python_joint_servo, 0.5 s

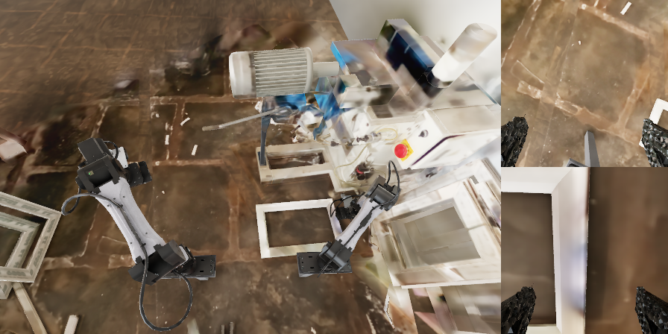R joints -44 161 75 6 -7 -48, 286 -524 126, 19 -3 -98, 7 -100 4, 80. L joints 35 77 98 -85 5 9, 233 418 703, 40 18 -90, 41 -91 0, 94. Camera -119 48 1375, 51 -3 -86, -3 -100 2
right.servo_j([-0.768, 2.812, 1.303, 0.099, -0.125, -0.845])
right.gripper.move(0.080)
left.servo_j([0.613, 1.346, 1.710, -1.479, 0.086, 0.166])
left.gripper.move(0.094)

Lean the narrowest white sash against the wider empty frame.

right.servo_j([-0.768, 2.824, 1.302, 0.051, -0.138, -0.843])
right.gripper.move(0.079)
